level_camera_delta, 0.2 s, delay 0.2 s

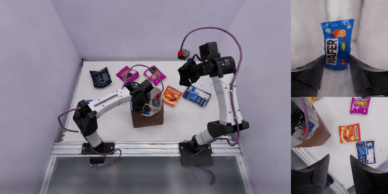R 203 610 449, -49 76 42, 65 1 76, 49. L -40 822 379, 22 97 6, 9 4 -99, 57. Camera 969, 0 87 49, 100 -1 0

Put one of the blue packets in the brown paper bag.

R500500500500500500499 L498553505507501504495
